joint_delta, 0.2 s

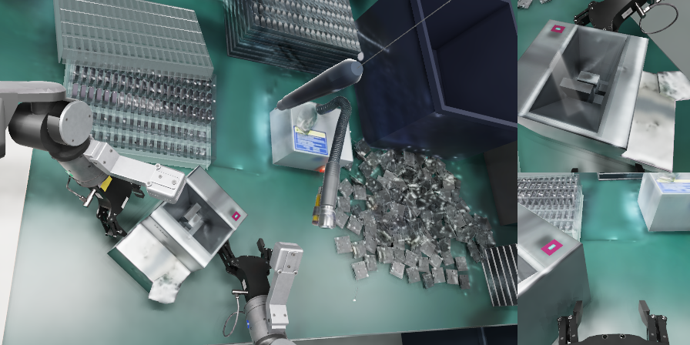R joints -22 23 2 -114 12 32 17, 428 -209 60, 77 31 -55, 38 -93 1, 69. L joints -39 41 62 -99 -16 35 -49, 373 13 58, 4 -61 -79, -100 -5 -1, 70. Camera 123 88 860, 48 -28 -83, 35 -81 47

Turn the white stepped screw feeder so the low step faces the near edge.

R558525479538505502552501 L519499489470487528526500
